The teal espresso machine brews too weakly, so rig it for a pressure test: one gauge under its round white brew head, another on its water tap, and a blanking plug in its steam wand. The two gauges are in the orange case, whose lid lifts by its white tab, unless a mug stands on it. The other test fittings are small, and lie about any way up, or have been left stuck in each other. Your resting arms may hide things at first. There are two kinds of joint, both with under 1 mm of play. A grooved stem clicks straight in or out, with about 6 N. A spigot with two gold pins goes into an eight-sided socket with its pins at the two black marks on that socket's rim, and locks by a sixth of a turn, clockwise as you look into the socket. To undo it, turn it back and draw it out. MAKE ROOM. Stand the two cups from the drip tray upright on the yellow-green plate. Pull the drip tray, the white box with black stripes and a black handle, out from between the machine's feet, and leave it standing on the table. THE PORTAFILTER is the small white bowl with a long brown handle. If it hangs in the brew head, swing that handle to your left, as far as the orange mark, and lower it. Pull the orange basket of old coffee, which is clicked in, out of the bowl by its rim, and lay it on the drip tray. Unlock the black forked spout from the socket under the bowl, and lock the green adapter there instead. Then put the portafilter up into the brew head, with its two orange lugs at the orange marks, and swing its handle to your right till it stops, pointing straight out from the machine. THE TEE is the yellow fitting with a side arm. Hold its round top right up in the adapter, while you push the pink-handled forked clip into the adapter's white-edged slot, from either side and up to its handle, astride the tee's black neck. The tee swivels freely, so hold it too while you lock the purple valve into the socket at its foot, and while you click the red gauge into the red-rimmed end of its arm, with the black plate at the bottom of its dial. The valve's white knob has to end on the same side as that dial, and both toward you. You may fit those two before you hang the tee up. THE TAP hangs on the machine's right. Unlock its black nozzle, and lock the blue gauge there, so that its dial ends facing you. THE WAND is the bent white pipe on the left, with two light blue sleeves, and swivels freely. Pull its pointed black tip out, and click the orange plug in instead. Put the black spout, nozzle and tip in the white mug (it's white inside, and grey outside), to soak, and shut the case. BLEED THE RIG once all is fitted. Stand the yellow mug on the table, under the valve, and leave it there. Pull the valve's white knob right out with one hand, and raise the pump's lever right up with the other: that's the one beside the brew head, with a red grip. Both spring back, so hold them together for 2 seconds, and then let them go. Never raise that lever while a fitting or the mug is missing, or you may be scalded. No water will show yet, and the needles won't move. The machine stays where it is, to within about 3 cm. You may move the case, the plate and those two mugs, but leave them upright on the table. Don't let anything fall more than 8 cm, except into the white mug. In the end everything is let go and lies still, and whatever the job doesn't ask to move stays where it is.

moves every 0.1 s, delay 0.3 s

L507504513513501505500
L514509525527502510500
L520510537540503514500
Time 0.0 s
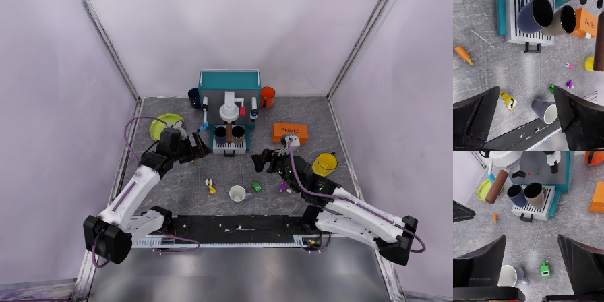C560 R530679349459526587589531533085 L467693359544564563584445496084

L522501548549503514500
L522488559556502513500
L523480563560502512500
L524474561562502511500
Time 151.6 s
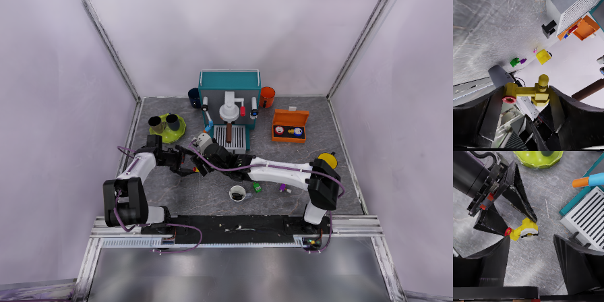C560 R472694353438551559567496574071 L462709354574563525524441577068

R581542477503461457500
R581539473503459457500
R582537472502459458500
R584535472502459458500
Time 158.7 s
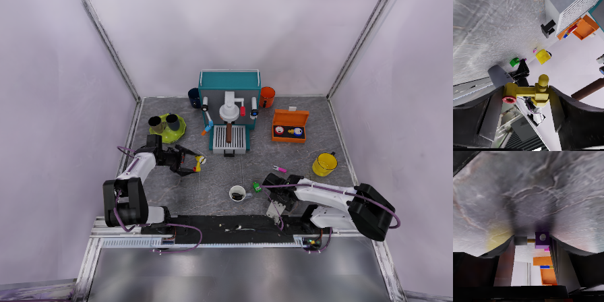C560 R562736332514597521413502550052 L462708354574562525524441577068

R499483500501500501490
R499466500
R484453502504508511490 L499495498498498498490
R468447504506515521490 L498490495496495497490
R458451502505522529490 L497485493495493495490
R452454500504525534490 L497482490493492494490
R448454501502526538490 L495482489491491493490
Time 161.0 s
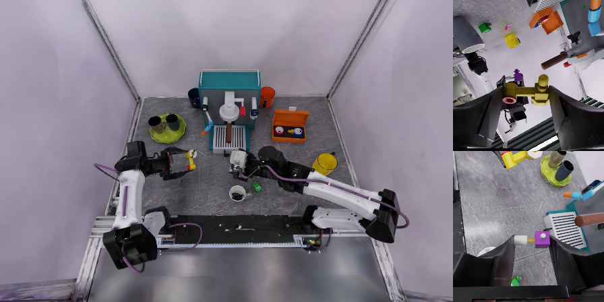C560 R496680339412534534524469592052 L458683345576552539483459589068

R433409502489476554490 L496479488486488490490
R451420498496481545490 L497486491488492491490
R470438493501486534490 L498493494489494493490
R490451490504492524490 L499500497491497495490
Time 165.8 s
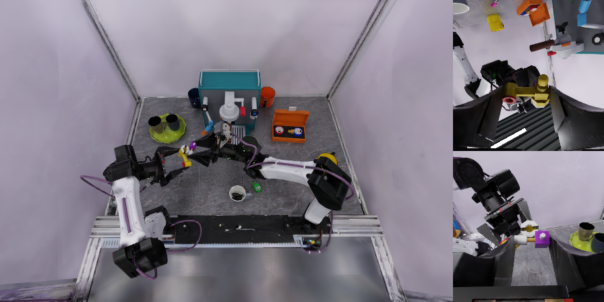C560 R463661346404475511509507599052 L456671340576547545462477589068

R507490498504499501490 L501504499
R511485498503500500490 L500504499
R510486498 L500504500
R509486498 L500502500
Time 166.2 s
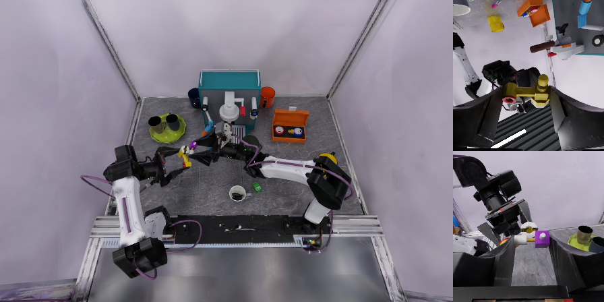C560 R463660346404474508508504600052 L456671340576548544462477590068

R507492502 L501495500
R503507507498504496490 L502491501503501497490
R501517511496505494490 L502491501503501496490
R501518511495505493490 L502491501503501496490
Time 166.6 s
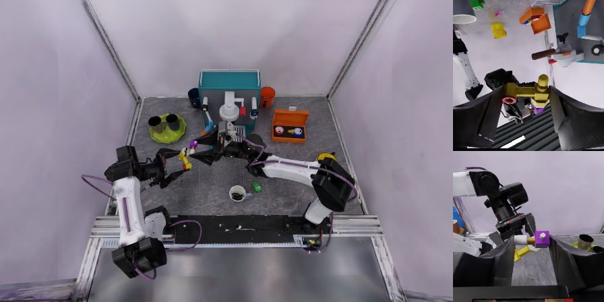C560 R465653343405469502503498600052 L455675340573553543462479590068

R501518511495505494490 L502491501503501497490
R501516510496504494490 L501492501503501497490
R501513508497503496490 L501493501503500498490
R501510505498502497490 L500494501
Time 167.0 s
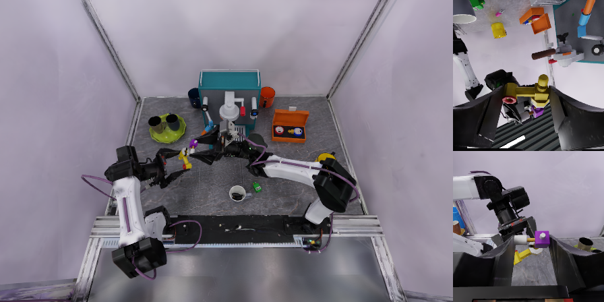C560 R465653343405469502503498600052 L455675340574552543462479590068

R501507501 L501496501
R501505501 L500497501
R501502500 L499498501
L499498501
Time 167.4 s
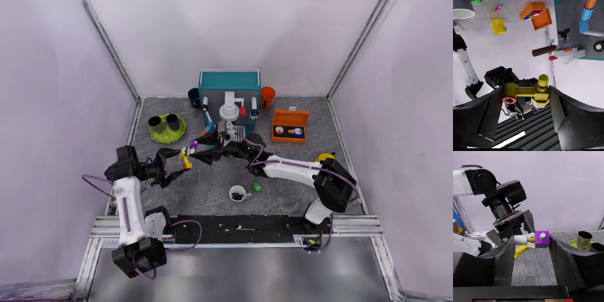C560 R465656344404473506506501600052 L456673340576550543463479590068

R501498500 L499498501
R501498499
R501498500
R501498499
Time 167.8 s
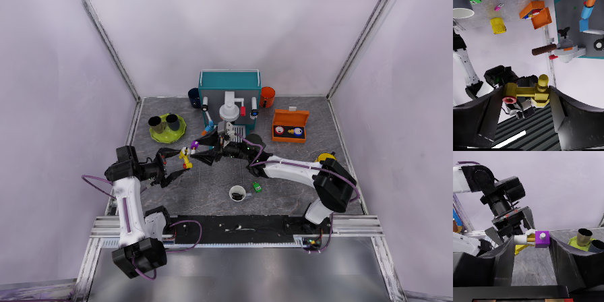C560 R465657344404474506506502600052 L456673340576549543463478590068

R501498499
R500498499
R500498499
R500497499
R500498499
R500498499
hold
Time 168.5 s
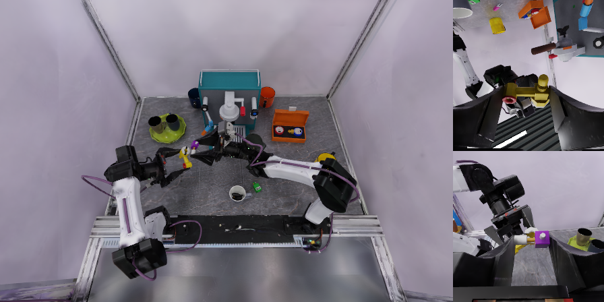C560 R465657344404474506506502600052 L456672340575549544463477590068

hold
hold
R497498497
R494496496
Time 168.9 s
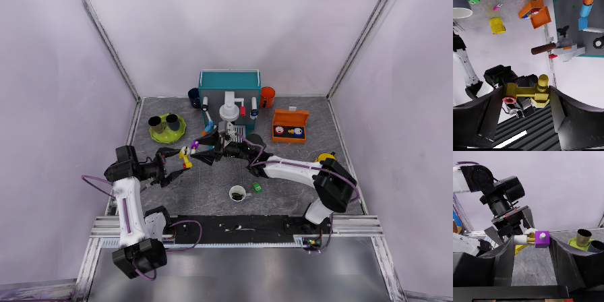C560 R465657344404473506506501600052 L456672340575549544463477590068

R491494494
R490493494
R490493494
R489492494
R489493495
R488493496
R489494497
R491496498
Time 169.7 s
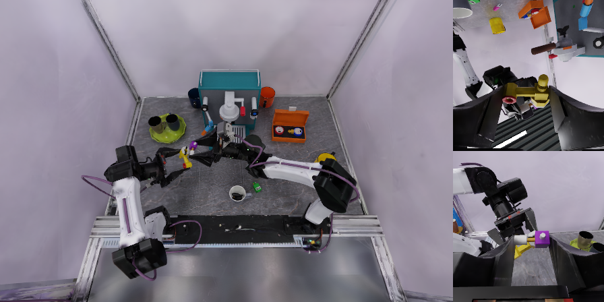C560 R464655343404473505505500600052 L456672340575549544463477590068

R491501500
R490505500
R490504499
R490504500
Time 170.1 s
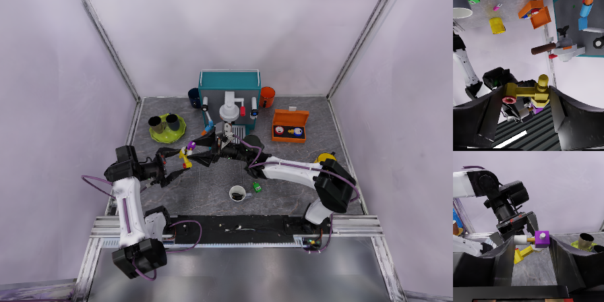C560 R463654342404472505506500600052 L456672340575549544463477590068

R490504500
R491505501
R491504501
R491504500
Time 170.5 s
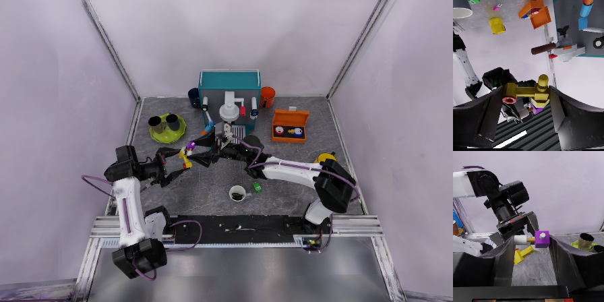C560 R463654341404472505506500600052 L456672340575549544463477590068

R491504501
R493506501
R496506502
R499504501
hold
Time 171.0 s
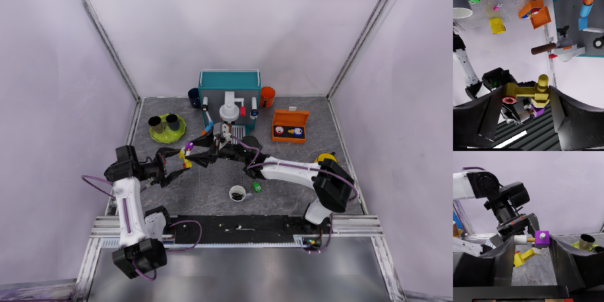C560 R461654341404472506506500600052 L456672340575549544463477590068

hold
hold
hold
hold
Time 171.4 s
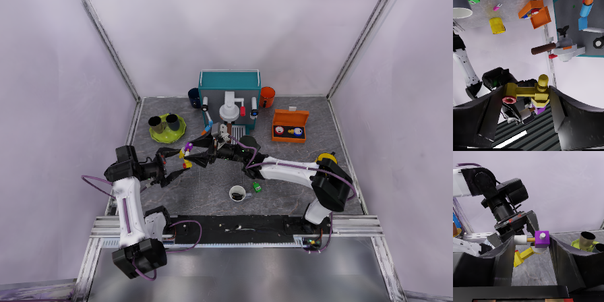C560 R460655342404474507507501600052 L456672340575549544463477590068

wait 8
R501500500500498502490
R501502500500496504490
R500503499501497504490
R499506500500497503490
R500508501
R501508502
R501508502
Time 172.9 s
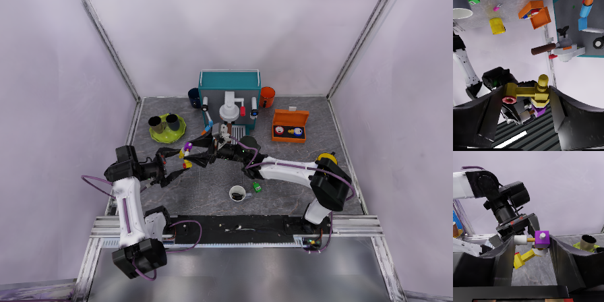C560 R460654341404471505505500600052 L456673340575549544463477590068

R501509503
R501510503
R501510503
R500509501
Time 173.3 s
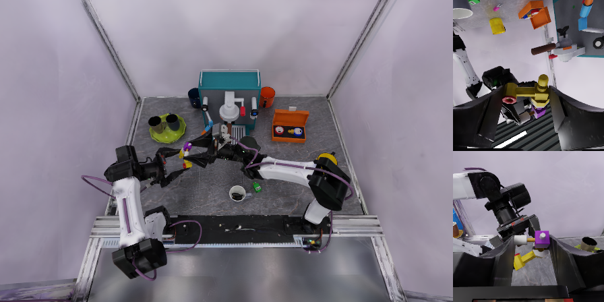C560 R460654341405469504504499600052 L456673340575549544463477590068

R501508501
R500507501
R500506501
R499505501
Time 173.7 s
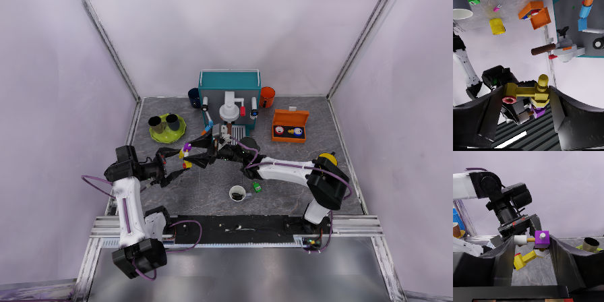C560 R460655340405469503503500600051 L456673340575549544462477590068

R499505501
R499505501
R499505501
R499505501
R499505501
R499505501
R499505501
R500504501
R500504501
R500504501
R499504501
R499504501
R499504500
R499504501
R502499501
R504495501500500500490
R506495503
R508494503
R509490502
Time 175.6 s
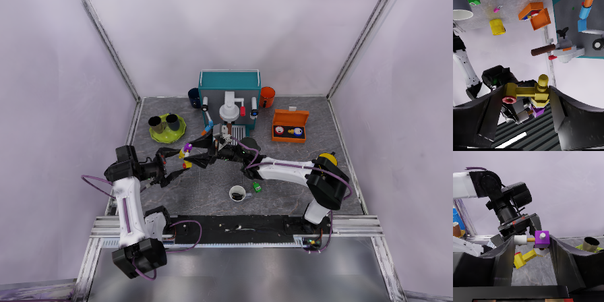C560 R460655341405469503503500600051 L456673340575550544462477590068

R509488501
R508488501
R508488501
R508488502
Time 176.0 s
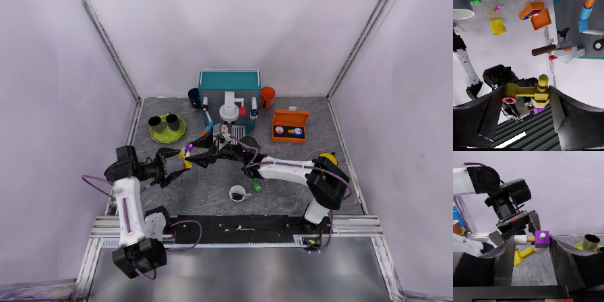C560 R461657341404471502502501600051 L456673340575550543463478590068

R508488502
R508488502
R507488501501502502490
R505489501501502502490
R502490500
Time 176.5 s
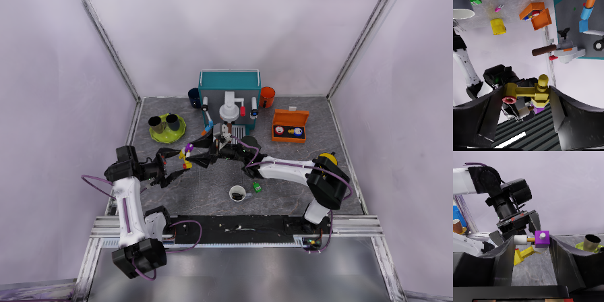C560 R461657341404471501501501600051 L456673339575550543463478590068

R499490497502500503490
R499490496502500503490
R499490497502500503490
R500490498502500503490
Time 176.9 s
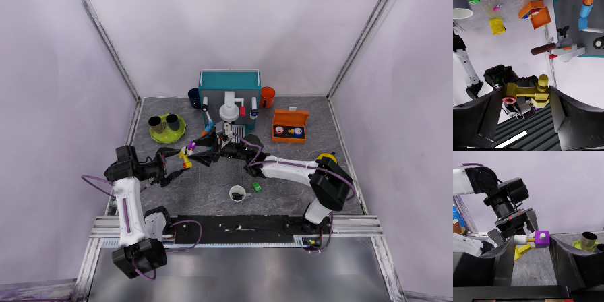C560 R463656343404472504503502600051 L456673340575549544463477590068

R500490498502500503490
R500491498502500503490
R500491498502500503490
R500491497502500503490
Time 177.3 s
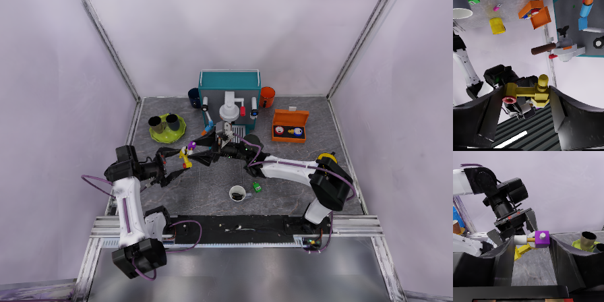C560 R463656343404472504504502600051 L456673340575549544463477590068

R500492497502499503490
R500492497502499502490 L500502500
R500493497 L499502500
R500495498 L499503500
R500495498 L499503500
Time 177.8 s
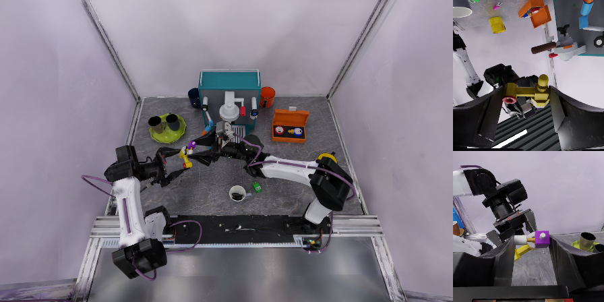C560 R463656343404471505504502600051 L456672340576548544463477590068

R500495498 L499503500
R500497499 L499503500
L499503500
L499503500
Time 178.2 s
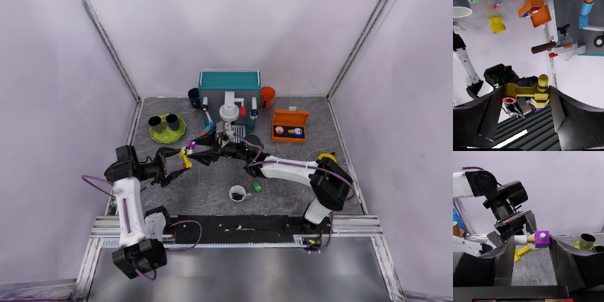C560 R463655343405470504504501600051 L456672340576548544463476590068

L499503500
L500502500
R499500498 L500502500
R498499496499499500490 L500502500
R497499494498499499490 L500502500
R496499493498498499490 L500502500
R497500495 L500502500
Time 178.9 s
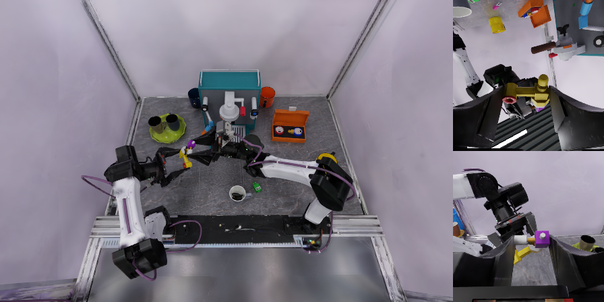C560 R463654343405469504504501600051 L456672340576548544463476590068

R498503498498499498490
R498506500497500497490
R498507500497500497490
R498507501497500497490
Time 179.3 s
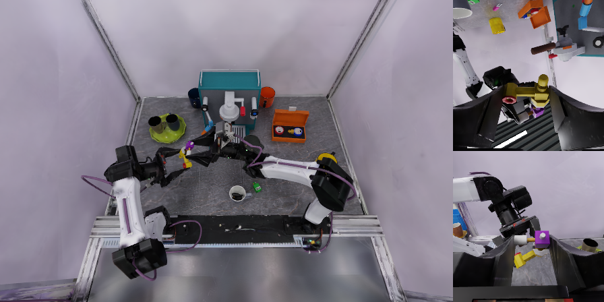C560 R462652341405468502502500600051 L456672340575549544462477590068

R498507501497500497490
R499506501497500498490
R499505501
R499503501
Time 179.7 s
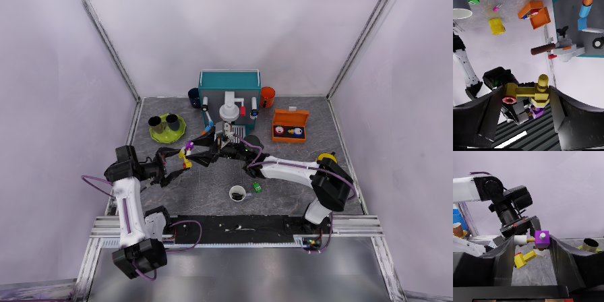C560 R462652340405469502502500600051 L456673340575549544462477590068

R499502501
R500502501
hold
hold
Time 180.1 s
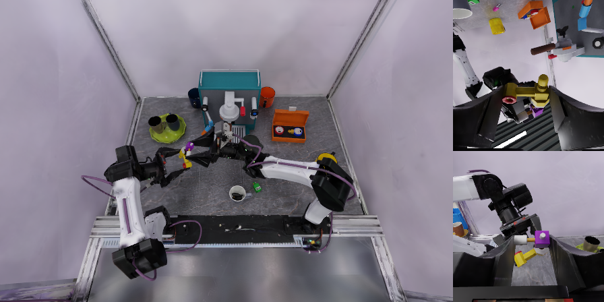C560 R462653340405470502502502600051 L456673340575549544462477590068

R500502503
R500503505
R500503505
R500503505
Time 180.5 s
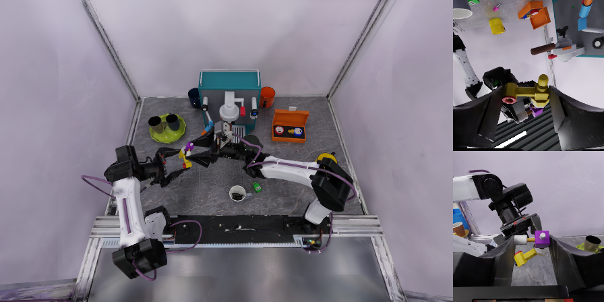C560 R462653340405470502501503600051 L456673340575549544462477590068

R500503505
R500503505
R500503504
R499503503
R499503502
R499503502
R500502501
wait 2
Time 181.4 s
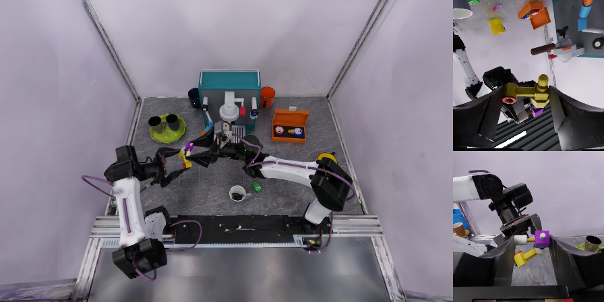C560 R461654341405470502501503600051 L456673340575549544462477590068

hold
hold
hold
R500501502
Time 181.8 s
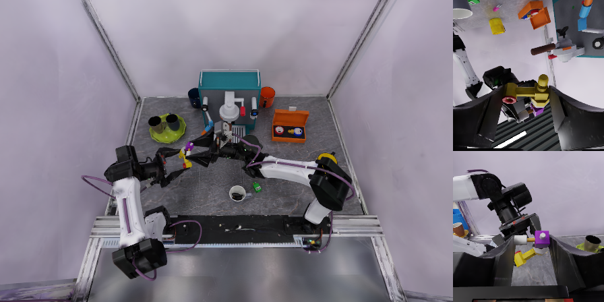C560 R461654341405470502501503600051 L456673340575549544462477590068

R501502503
R500502503
R500502502
R499502501
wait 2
R498503500
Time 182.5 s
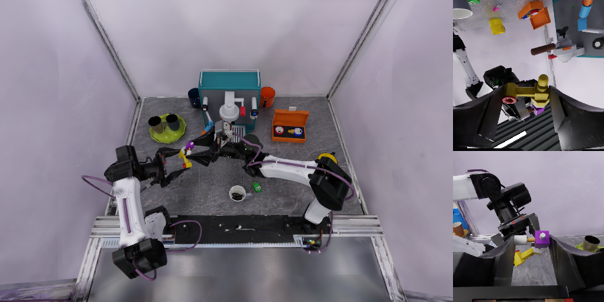C560 R462654342405470502501502600051 L456673340575549544462477590068

R497506501
R496507500
R495507500
R497505499
R498503499
R499503500
R499503500
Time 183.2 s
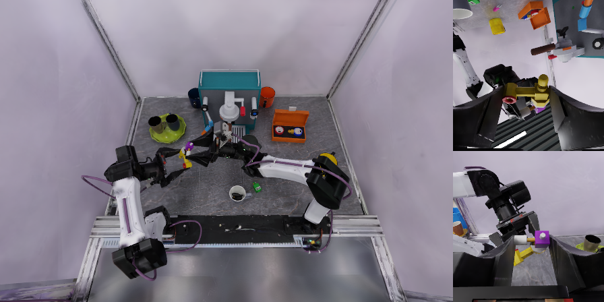C560 R461656342405470502501502600051 L456673340575549544462477590068

R499503500
R498503499
R499503499
R499503500
R499503501
R499503501
R499503501
R499503501
R499503501
R499503501
R500503501
R500503501
R500503500
R500503501
R500503501
R500503501
R500502500
R500503500
R500502500
R500503500
R500503500
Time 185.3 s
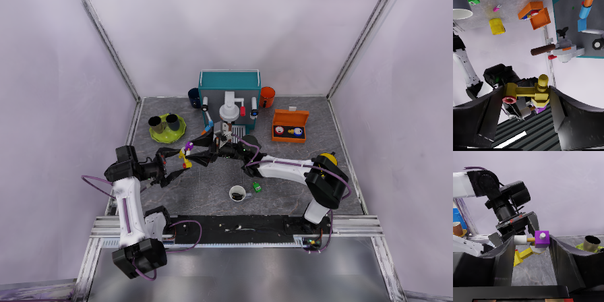C560 R461656342405469502501502600051 L456673340575549544462478590068

R500503500
R500503500
R500502500
R500502500
R500502500
R499505499499500498490
R497508498
R497508498
R496510498498500497490
R495512497498499497490
R494513497498499497490 L501498499
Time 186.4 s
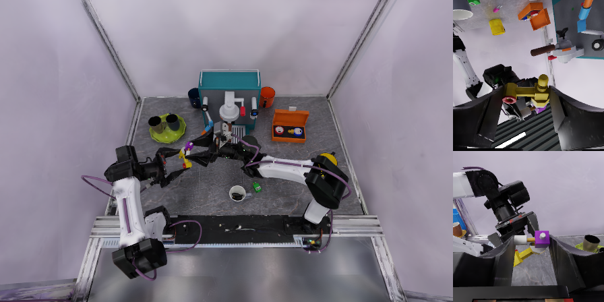C560 R461656343405469503503503600051 L456673340575550544462478590068

R493516497497499495490 L501498499
R492518497496498494490 L501498499
R492518497496498494490 L501498499
R493518497496498494490 L501498499
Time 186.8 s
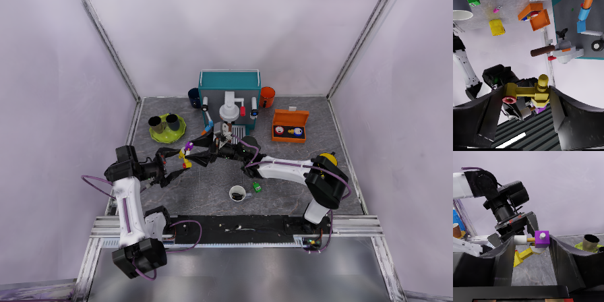C560 R461656343405469504504503600051 L456673340574550544462478590068

R493518497496498494490
R493518497496497494490
R493518497496497494490
R493518496496497494490
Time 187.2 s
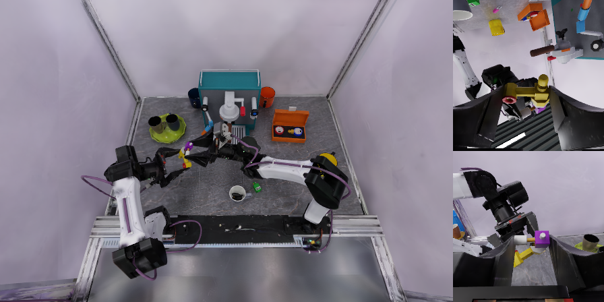C560 R460656343405469505504503600051 L455673340574550544462478590068

R493518497496497494490
R496513499497498495490
R499507500498499496490
R499507499498499497490
R499506499499499497490
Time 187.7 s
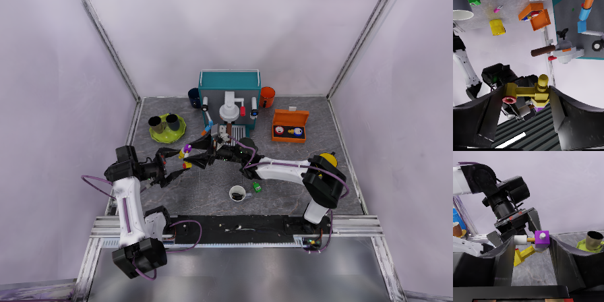C560 R459659342404471505503505600051 L456673340575550544462478590068

R499500501492510498490
R499495503486522499490
R498494505480532499490
R500495506476538499490
R501496507475540500490
R501496508474540501490
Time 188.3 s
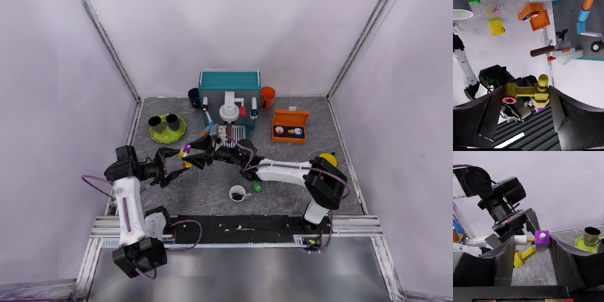C560 R458659342405473516513511598051 L455673340575550544461479590068

R502497508474540500490
R503497509474540501490
R503499509474541501490
R504499509474541502490
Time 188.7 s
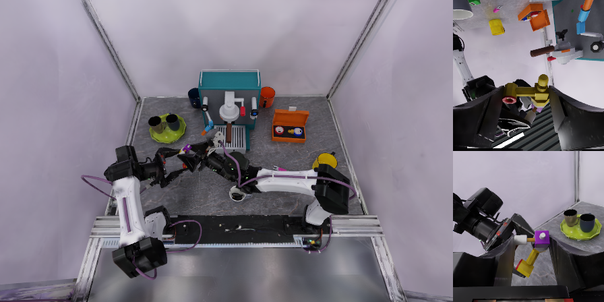C560 R457658344421485560553533578051 L455673340575550544461479590068

R505500506482530502490
R506500502489518502490
R506500500495507503490
R504500499497504503490
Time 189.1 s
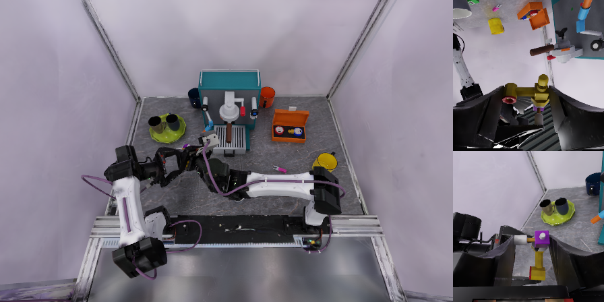C560 R457658346447501585576545547051 L455673340575549544461478590068

R503499500498503503490
R502498500499503503490
R502498500499503503490
R502498500499502503490
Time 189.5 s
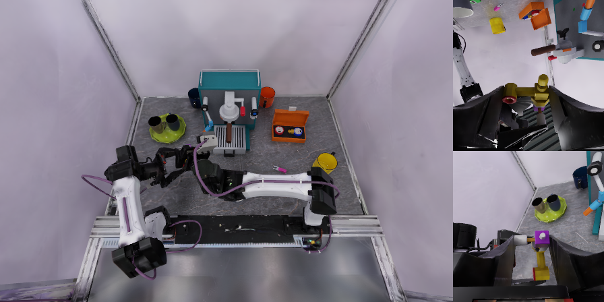C560 R457658346454505588579547539051 L456673340575550543462480590068

R502498500499502502524
R502498500499502502524
R502497500500502502520
R501488500501502506500 L498504501
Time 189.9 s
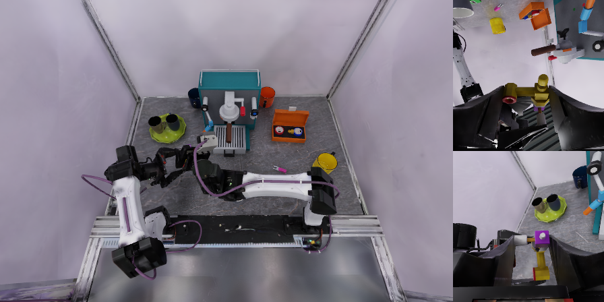C560 R457658346454506589579547538053 L456673340575549543462479590068

R502479500502501509500 L498506501496499502490
R502479500502501509500 L498506501495499502490
R502480500501501508500 L498506501495499501490
R502483499501500507500 L497506501496499502490
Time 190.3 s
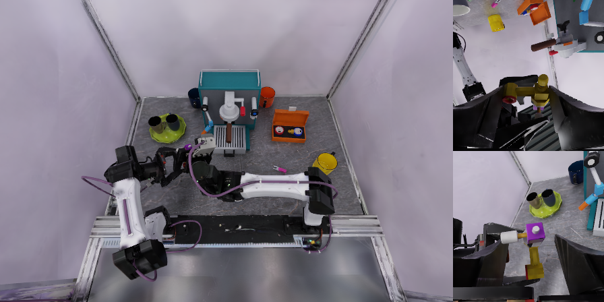C560 R457663346455510589582543537074 L456671340576547545463475589068

R502486499501500505500 L498506499496499502490
R501487498501499504500 L499505498497499502490
R502490498 L500504498
R502493498 L499502499
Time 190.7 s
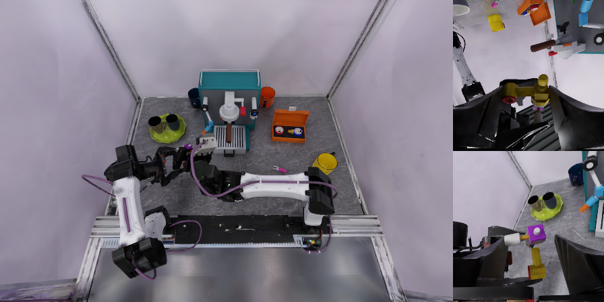C560 R457661346456507590581546536074 L456672340576547544463476590068

R501497499
hold
R498504500
R498505500
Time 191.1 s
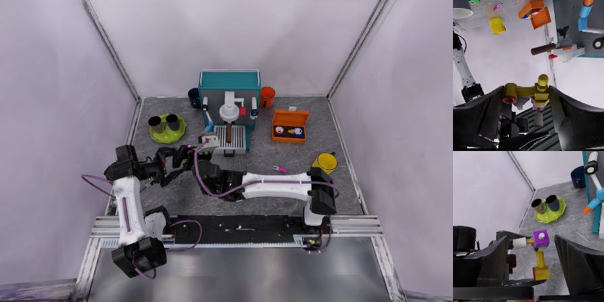C560 R458657346456505590579550536074 L456673340575549544463478590068

R498505500
R498505500
R499505500
R499505500
R499504500
R499504500
R499504500
R499504500
R499504500
R499504500
R499503500
R499503500
R499503500
